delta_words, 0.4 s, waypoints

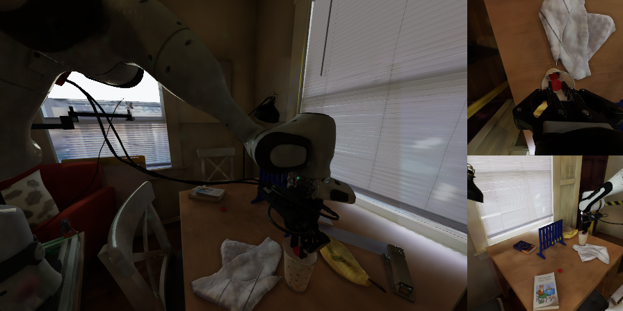R 174 331 299, -1 100 -3, -29 3 96, 30. Camera 453, 0 24 97, 100 0 0

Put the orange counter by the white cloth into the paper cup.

R right 4 down 4 away 5 tipaway 2 ccw 1 close 30
